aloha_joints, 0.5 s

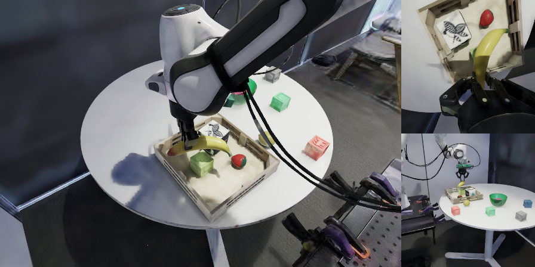R joints 20 31 3 -107 -1 138 -46, 591 245 137, 0 0 -100, -95 32 0, 30. Camera 232 480 607, 55 -44 -71, -61 -79 1
[0.349, 0.540, 0.046, -1.866, -0.025, 2.415, -0.809, 0.34]

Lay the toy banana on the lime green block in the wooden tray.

[0.348, 0.560, 0.046, -1.870, -0.025, 2.440, -0.812, 0.00]
